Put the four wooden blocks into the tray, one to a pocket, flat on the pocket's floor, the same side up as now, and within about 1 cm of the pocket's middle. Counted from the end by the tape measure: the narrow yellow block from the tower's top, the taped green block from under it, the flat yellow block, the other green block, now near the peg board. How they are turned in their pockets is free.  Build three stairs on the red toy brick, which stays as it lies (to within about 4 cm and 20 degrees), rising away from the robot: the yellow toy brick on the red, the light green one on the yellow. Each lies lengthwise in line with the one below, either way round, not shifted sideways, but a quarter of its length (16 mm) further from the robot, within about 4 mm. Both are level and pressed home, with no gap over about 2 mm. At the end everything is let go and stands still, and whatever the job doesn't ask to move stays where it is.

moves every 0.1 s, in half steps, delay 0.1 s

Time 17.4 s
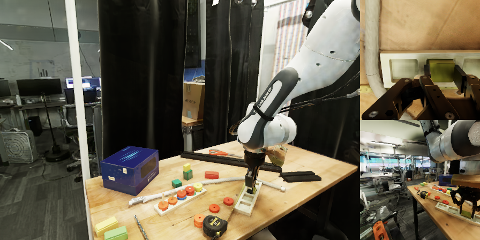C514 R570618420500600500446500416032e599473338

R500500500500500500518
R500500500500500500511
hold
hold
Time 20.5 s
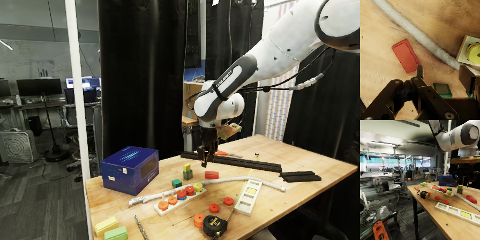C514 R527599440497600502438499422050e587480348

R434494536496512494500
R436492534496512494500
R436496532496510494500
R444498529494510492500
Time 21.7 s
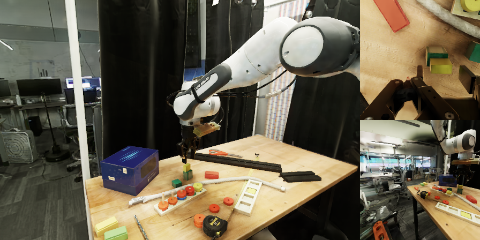C514 R509600451497600501433499425050e577491358

R488508499496506492500
R492506500496506494500
R496502500496506494500
R496496500498506494500
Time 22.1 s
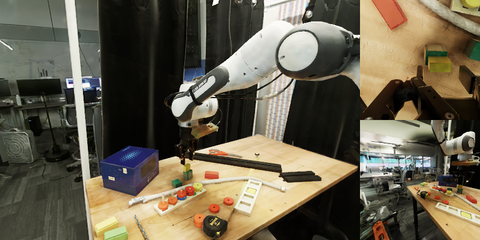C514 R507602451497600501433499426050e576493359

R496494498498506494500
R498492498498506494500
R498494498498506494500
R498494498498504494500
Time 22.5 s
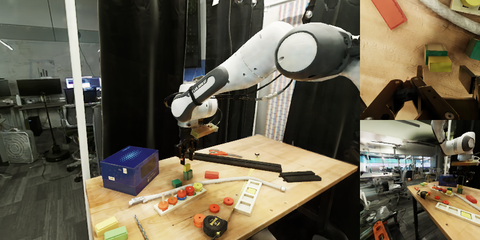C514 R507601451498600500432499427050e575493359

hold
hold
hold
R504502502
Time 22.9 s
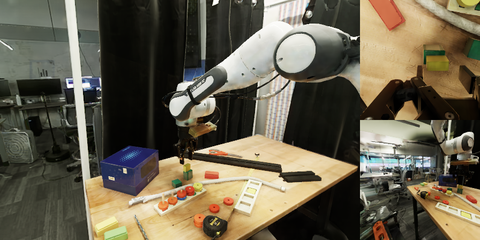C514 R506601451500600500431500427050e575494360

hold
hold
hold
hold
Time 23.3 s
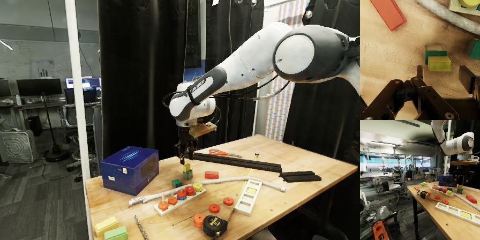C514 R507601451500600500431500427050e574494360

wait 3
R500508498
R500518498
R500526498
R500534498
R498532500
R498528502
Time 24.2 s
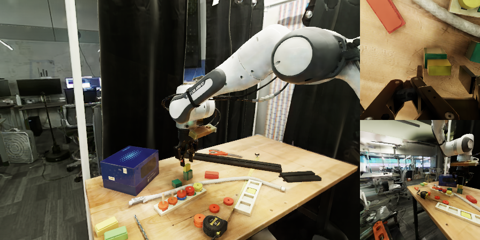C514 R507604450501600499431500427050e574495360

R496520506
R496514508504498504500
R496508508504498504500
R496506508504498504500
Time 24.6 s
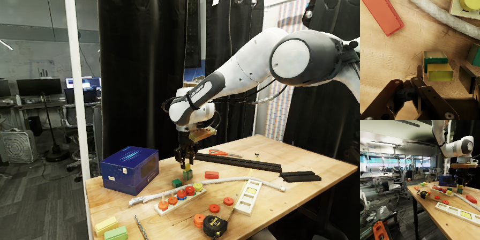C514 R507606450502600498431500427050e573496361

R494506508504498504500
R494506508504498504500
R496506506504498504460
R498506502502498502460
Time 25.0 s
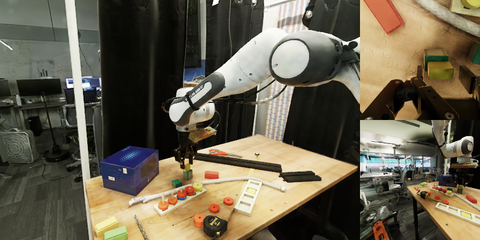C514 R507607451501600499431500427049e573496361

R502504498502498502460
R502502496500498500463
R502502496500498500468
R504502494500498500468
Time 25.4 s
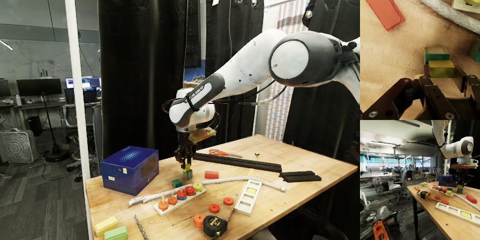C514 R506607451500600500432500427032e573496361

R504502494500500500468
R504502494
R504500494
R504500494
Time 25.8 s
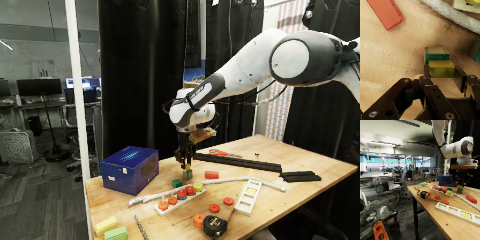C514 R506607451500600501432500427032e573496361

R504500496
R502486496
R502472496
R509456488
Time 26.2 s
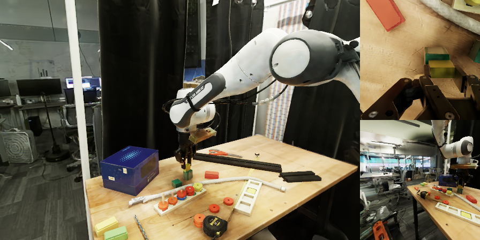C514 R506607451500600501432500427032e574496361

R515440483498498500490
R536442462
R555450443498494498490
R564462434496494498490
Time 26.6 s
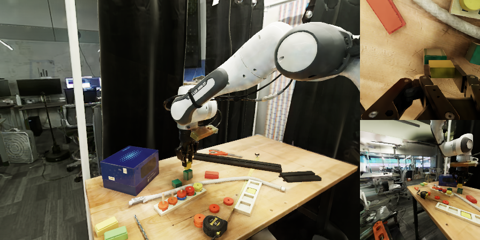C514 R508603448500600501433500426032e576492358

R568472428498494500490
R568480428500494502490
R568484428502492504490
R551484445502494504490
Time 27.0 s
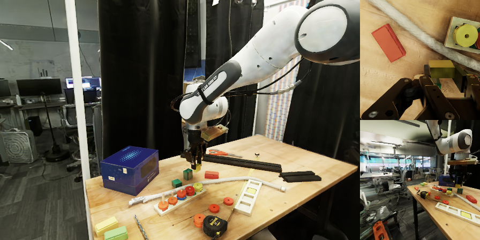C514 R520602437502600499436500424032e582484350

R549482445502494504490
R549482443502494504490
R556484437502494504490
R543482452504496506490
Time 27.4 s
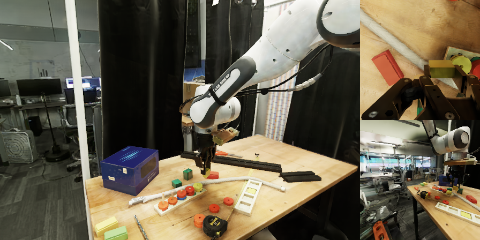C514 R527603429502600499438500422032e586479345

R545482451504496506490
R549482447504496506490
R556484439502494506490
R541482454502496506490
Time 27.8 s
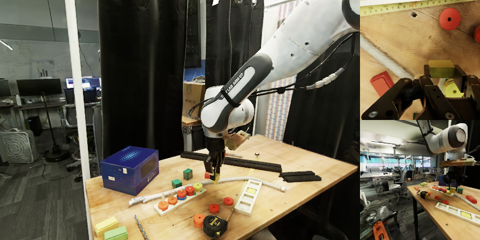C514 R535604420502600499440501420032e591474338

R543480452502496506490
R545482451504496506490
R549484449504496506490
R553490445504496506490
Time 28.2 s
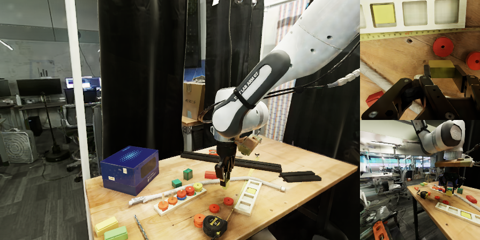C514 R544605410502600499443500418032e597471330

R553492447504496506490
R542492460504496504490
R534496470504496504490
R523498479504498506490
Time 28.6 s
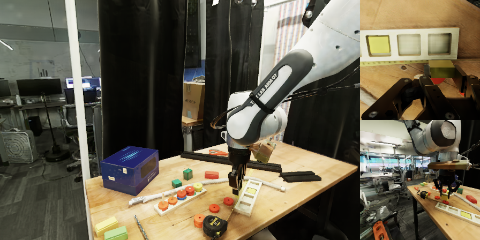C514 R552607402502600499445500417032e601469324

R519500487504498506490
R512496495
R506498502
R502496508
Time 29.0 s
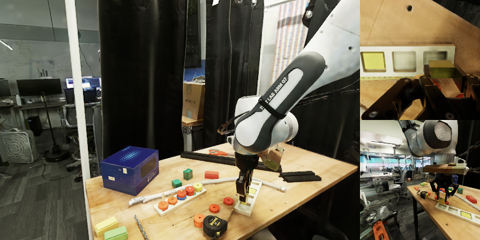C514 R556610397502600499446500416032e602468321

R499498512
R497500514
R495498516
R495500520
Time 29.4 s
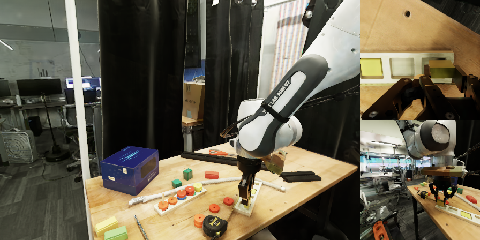C514 R557612396501600499447500415032e603468321

R493502522
R491498523
R491498523
R488494525
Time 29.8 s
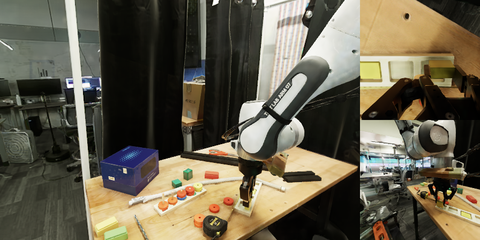C514 R557613395501600500447500415032e603468321

R488494525
R488494525
R488494525
R491494523
R491496519
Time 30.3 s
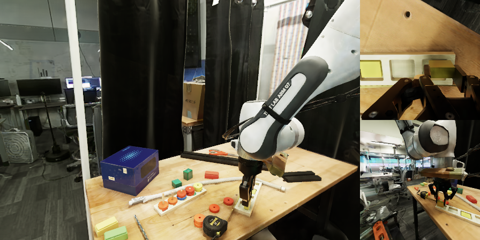C514 R557612396500600500446500416032e602468322

R493498512
R496500506
hold
hold
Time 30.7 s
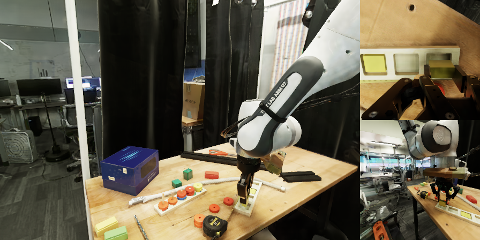C514 R556612399499600500446500416032e602469323

hold
R500498496
R500498496
R500498496
R500498496
R500498496
R500498496
R500498496
R500498496
R500498496
R502498496
R502498496
R502498498
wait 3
R500500500
R498502500
R498510500
R498516502
R498516502
R498522502
R498528502
R498528502
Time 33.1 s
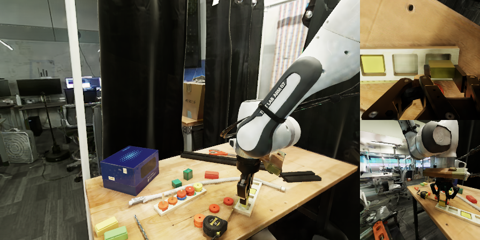C514 R556613398500600500446500416032e601469323

R496528504
R494526506
R494522508
R493520510
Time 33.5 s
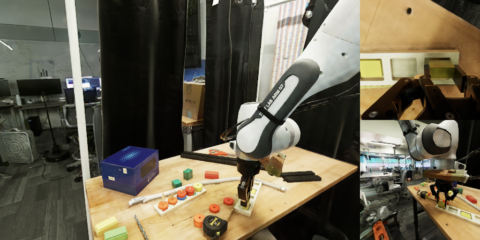C514 R557614397500600498446499416032e601469325

R491518510
R491516510
R494514508
R496512504
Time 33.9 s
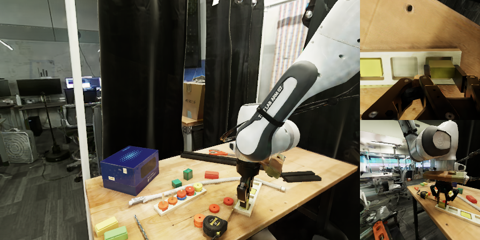C514 R556616398500600500446499416032e600469326

R498506502
hold
hold
hold
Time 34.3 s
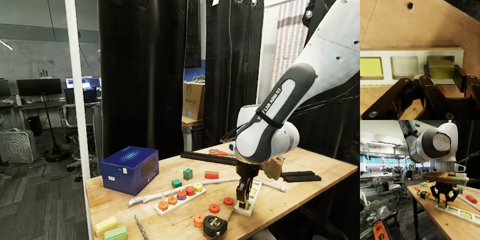C514 R556616398499600500446500416032e599470327

R500502500500500498517
R500502500500500498517
R500502500500500498517
R500500500500500500511
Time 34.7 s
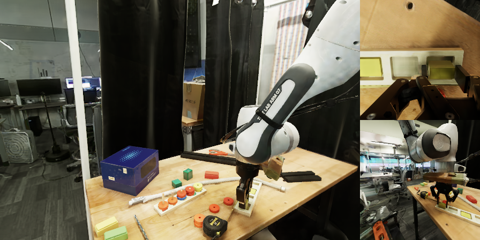C514 R556617398500600500446500416043e599470327

R500496502
R500494502
R500492502
R500494502
R500494502
R500494502
R500494500
R500494500
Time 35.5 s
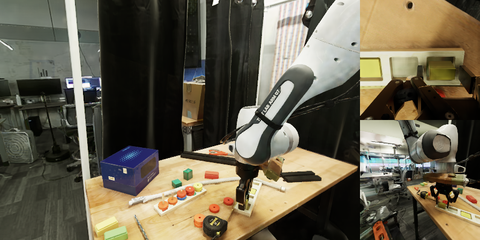C514 R555617399500600500446500416049e599470327

R500480498
R502464498
R492444508498502498508
R483430517496502498508
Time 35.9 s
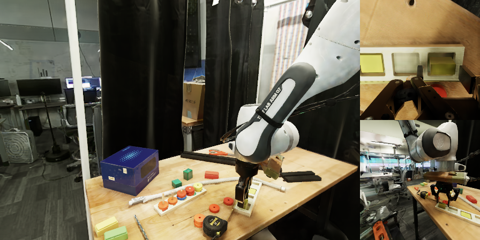C514 R555615399499600501446500416050e600469326

R466440536496506498506
R451458549496508498500
R441478557496508496500
R451496543494506496500
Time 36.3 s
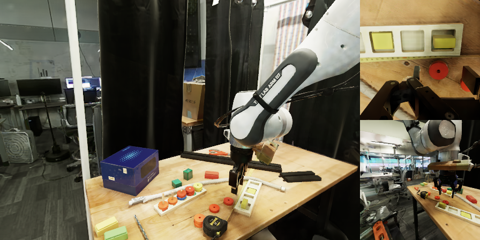C514 R550605406497600503444501417057e601469324

R449510549492508494500
R445516557492508494500
R438516566492510494500
R447518557492508494500
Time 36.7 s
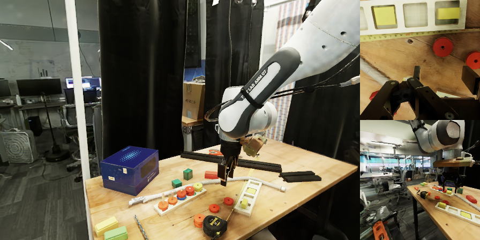C514 R542603413497600503441501419057e597471329

R444518559492508494500
R440518563494508494500
R434514568494508494500
R445516557494506494500
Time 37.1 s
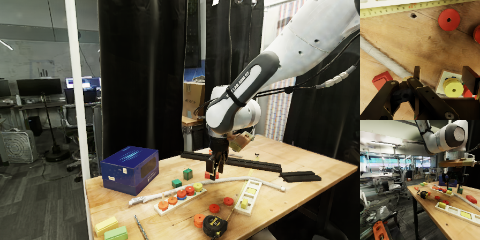C514 R534602422497600503438500421057e592474337

R444516559494508494500
R442518563494508494500
R436516570494510494500
R451518553494508494500
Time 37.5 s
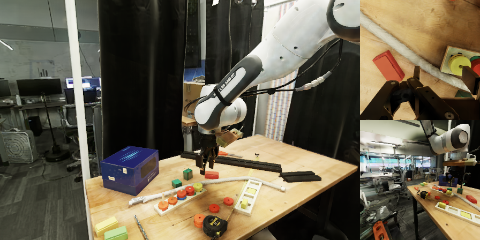C514 R525602432497600503435500424057e586478344

R449520557494508494500
R448522559494508494500
R451520557494506494500
R451524555494506494500
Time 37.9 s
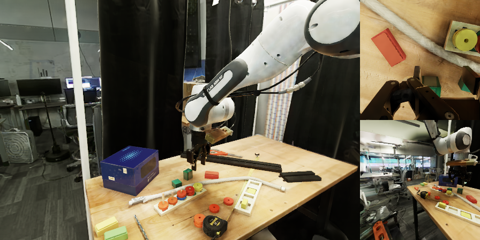C514 R517602440497600502433500426057e582484350

R457528550494506494500
R463528544494506494500
R472528534494506494500
R478528529494504494500
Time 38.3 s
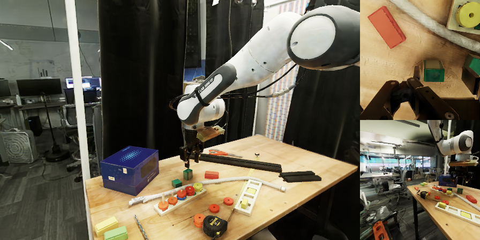C514 R512603446497600502431499427057e578488355

R483528523496504494500
R485528519496504494500
R487528515496504494500
R489526513496504494500
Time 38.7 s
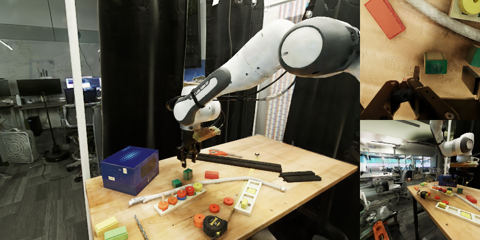C514 R509604449497600502430499428057e576492358

R493528512496502494500
R498532508496502494500
R500528506494502494500
R502524504496502494500
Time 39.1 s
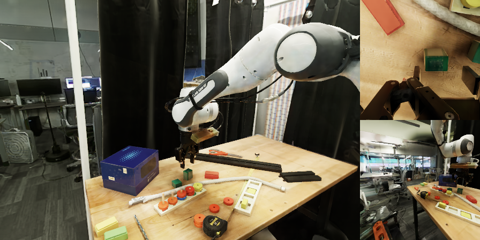C514 R507606450497600502430499428057e575494359

R502520502496502494500
R504518502496502494500
R504516500496502494500
R504518500496502494500
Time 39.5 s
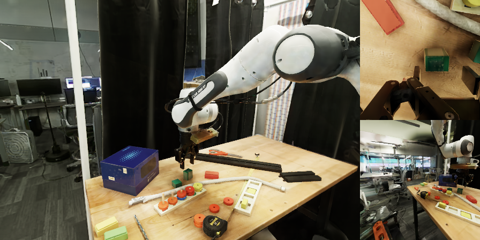C514 R507607450497600501430499429057e574494360

R502516502496502494500
R500512502
R500506502
hold
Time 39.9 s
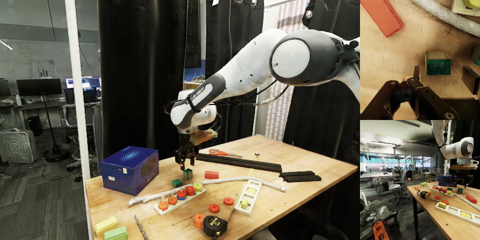C514 R508609450500600500429500429057e573496361

hold
R502496500
hold
hold
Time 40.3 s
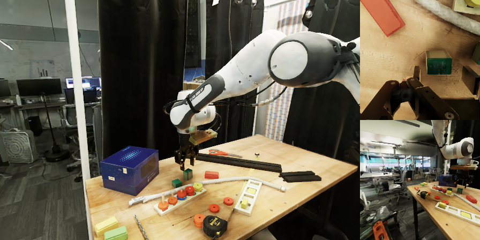C514 R507609451500600500429500429057e573497361

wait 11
R502506496
R502514496
R502522498
R500528500
R498528502
R496528506
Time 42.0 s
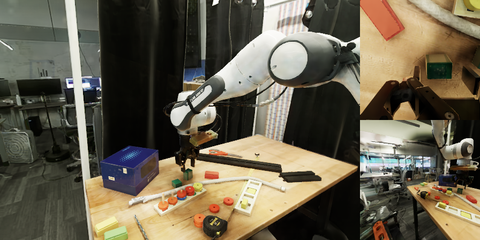C514 R508611450501600498429500429057e573497361

R494524508
R493520510
R491516512504498504500
R491514512506498504500
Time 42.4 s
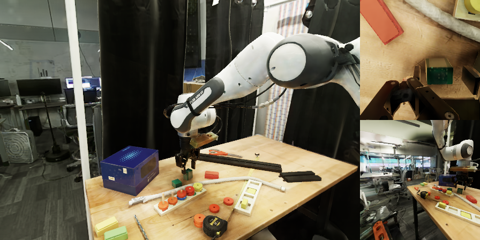C514 R509612449502600498429500429057e573497362

R491512512506498504500
R491512512506498504500
R493512510504498502460
R496508506502498502460
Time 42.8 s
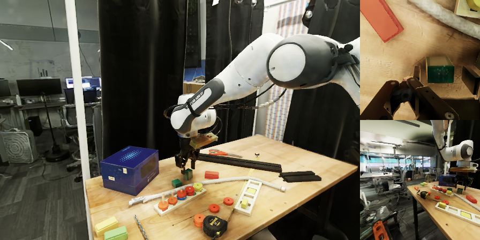C514 R508613450501600499429500429055e573498362

R496504504500498502460
R498500502500498502460
R498498502500498500464
R498498500500498500464
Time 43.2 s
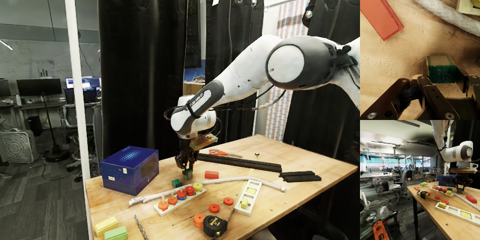C514 R508614450500600500429500429036e572498362

R498500500500500500464
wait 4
R500484500
R500470500
R504436496
R513404489498498500490
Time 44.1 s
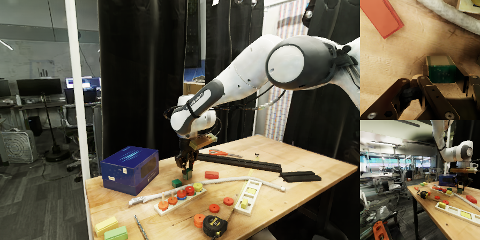C514 R507613451499600501430500429036e573497361

R536398468496496500490
R559406451494494500490
R572428442492494502490
R586456427490494501490
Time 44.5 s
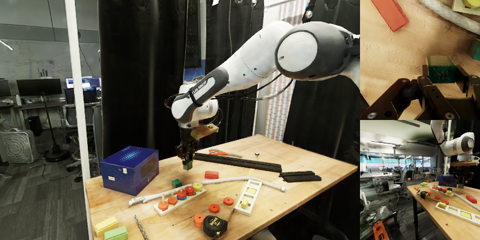C514 R510600450499600502432501427036e577491357

R593476417488494503490
R596488410488492503490
R571490426492494506490
R568490428494494506490
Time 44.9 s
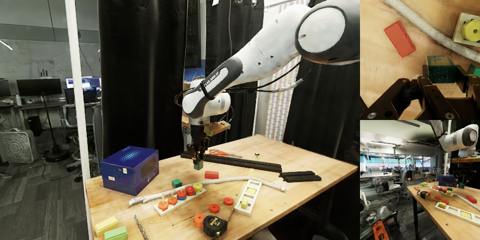C514 R522598442499600498435498424036e583484351

R571492426494494508490
R579494421494494508490
R564492436496496508490
R568490434496496508490
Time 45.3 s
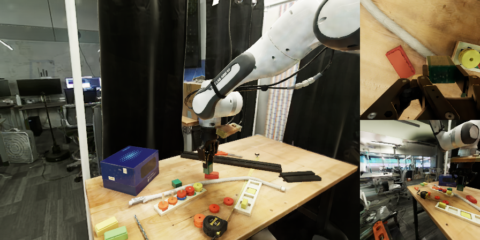C514 R532599435498600495437495422036e588479346

R570490432496494508490
R579490425496494508490
R562490438498496508490
R566490436498496508490
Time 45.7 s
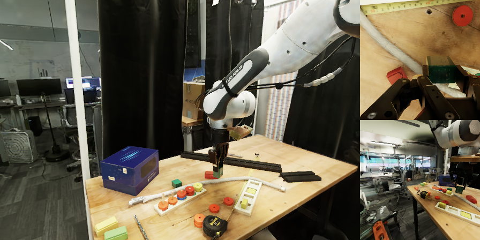C514 R540599429497600493440493420036e592475341

R570492434498496508490
R572496432496496508490
R578500431496496508490
R576504432498494508490
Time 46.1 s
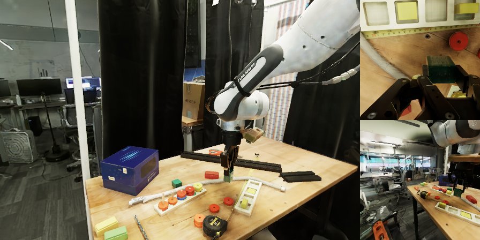C514 R550600420496599490443489418036e597472335

R564502442498496506490
R553508449498498506490
R543510456500498506490
R536512462500498506490
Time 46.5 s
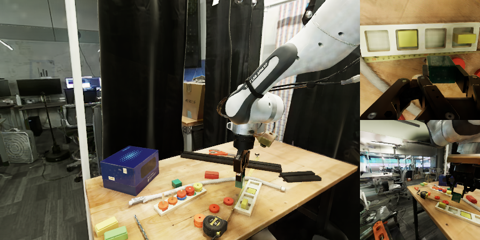C514 R558602414495599489446488417036e600470331

R530508468
R524508473
R517508479500502506490
R515508481500502506490
